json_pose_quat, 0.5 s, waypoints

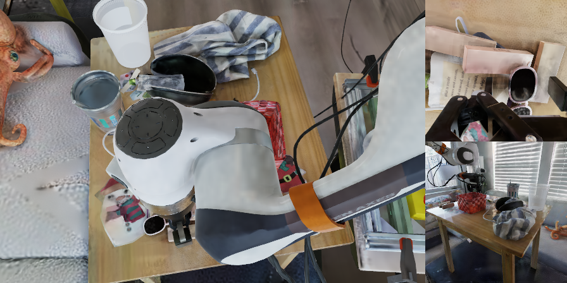R 530 259 27, 1 1 -100, -31 95 0, 68. Camera 452 415 660, 3 -45 -89, -100 -5 -1
{"arm": {"position": [0.530, 0.259, 0.027], "rotation": [0.003, -0.158, 0.987, 0.003], "gripper": 0.068}}

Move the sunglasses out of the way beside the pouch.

{"arm": {"position": [0.530, 0.259, 0.029], "rotation": [-0.001, -0.157, 0.988, 0.003], "gripper": 0.067}}
